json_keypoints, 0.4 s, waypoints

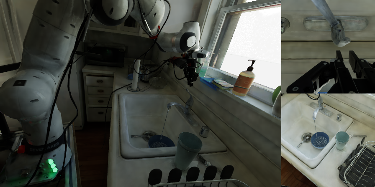R 754 18 248, 29 -9 -95, 31 95 1, 19. Camera 96 -463 490, 48 77 -42, 87 -48 12
{"arm": {"points": [718.9, 29.0, 362.1, 748.2, -0.5, 247.8, 760.4, 36.4, 248.0]}}

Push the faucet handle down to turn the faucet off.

{"arm": {"points": [738.7, 28.3, 362.6, 772.8, 2.9, 249.7, 781.2, 26.3, 249.8]}}
